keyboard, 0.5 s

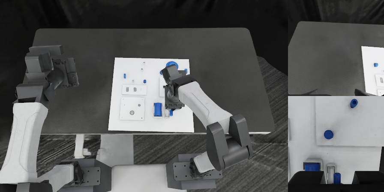R 125 853 301, -1 98 20, 100 1 0, 11. L -290 684 364, -4 67 74, 100 -1 6, 73. Camera 909, 0 92 39, 100 -1 0

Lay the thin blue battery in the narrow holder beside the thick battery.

R> a9 f4 s2 x11
